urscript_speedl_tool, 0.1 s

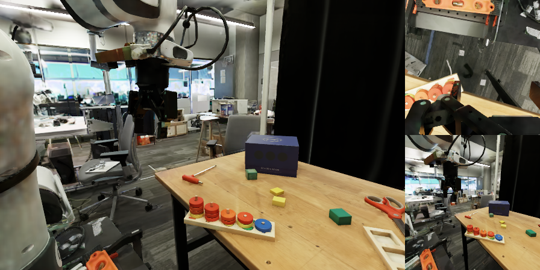R -126 96 454, -11 99 -11, -78 -2 62, 80. Camera 319, 0 21 98, 100 2 0

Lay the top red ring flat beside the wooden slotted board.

speedl(in_tool([-0.051, -0.048, 0.023, -0.03, -0.06, 0.63]), a=5)
rq_move(2)
